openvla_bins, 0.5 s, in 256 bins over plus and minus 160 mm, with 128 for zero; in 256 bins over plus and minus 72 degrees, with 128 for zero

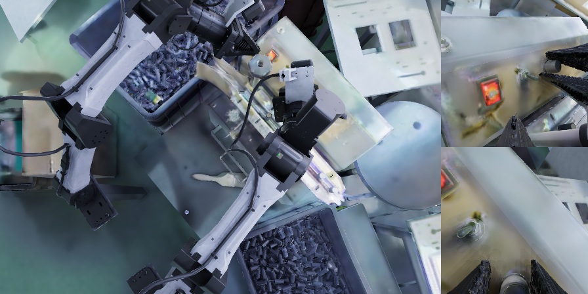R 180 -139 663, 22 -71 67, 95 -2 -32, 32. L 73 -211 642, 84 27 48, 12 76 -64, 0. Camera 953, 0 -16 -99

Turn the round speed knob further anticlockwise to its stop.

128 127 128 146 117 190 90 128 128 127 128 128 128 0
